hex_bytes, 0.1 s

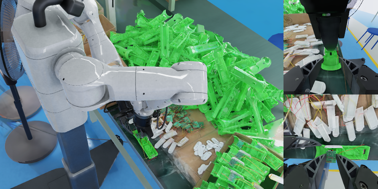R -8 1092 834, -6 99 8, 48 10 -87, 26. L -22 1114 872, 39 59 -71, -88 1 -48, 53. Camera 1141, 0 71 70, 100 0 0

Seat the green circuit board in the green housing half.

8017ED80A7F98057FDFFF7F37FA7FC800800800DB3
